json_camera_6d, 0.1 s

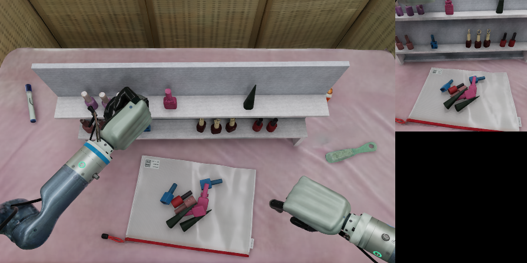R 195 182 633, -38 63 68, -80 -59 9, 23, tips -27 96 111, -47 121 133, -43 80 86, -55 81 70, -70 83 57. L -170 -78 648, -35 -56 75, 91 -38 14, 12, tips 4 96 113, 22 113 137, 25 80 89, 38 82 73, 54 83 61. Camera 857, 0 -36 -93
{"right": {"position": [0.195, 0.182, 0.633], "rotation": [-0.453, 0.510, -0.731, -0.805, -0.587, 0.089], "gripper": 0.023, "thumb": [-0.027, 0.096, 0.111], "index": [-0.047, 0.121, 0.133], "middle": [-0.043, 0.080, 0.086], "ring": [-0.055, 0.081, 0.070], "little": [-0.070, 0.083, 0.057]}, "left": {"position": [-0.170, -0.078, 0.648], "rotation": [-0.207, -0.738, -0.643, 0.914, -0.381, 0.143], "gripper": 0.012, "thumb": [0.004, 0.096, 0.113], "index": [0.022, 0.113, 0.137], "middle": [0.025, 0.080, 0.089], "ring": [0.038, 0.082, 0.073], "little": [0.054, 0.083, 0.061]}}

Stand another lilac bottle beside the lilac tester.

{"right": {"position": [0.195, 0.182, 0.633], "rotation": [-0.454, 0.509, -0.731, -0.804, -0.588, 0.090], "gripper": 0.029, "thumb": [-0.027, 0.096, 0.111], "index": [-0.047, 0.121, 0.133], "middle": [-0.043, 0.080, 0.086], "ring": [-0.055, 0.081, 0.070], "little": [-0.070, 0.083, 0.057]}, "left": {"position": [-0.171, -0.077, 0.651], "rotation": [-0.204, -0.739, -0.642, 0.914, -0.380, 0.146], "gripper": 0.000, "thumb": [0.004, 0.096, 0.113], "index": [0.022, 0.113, 0.137], "middle": [0.025, 0.080, 0.089], "ring": [0.038, 0.082, 0.073], "little": [0.054, 0.083, 0.061]}}
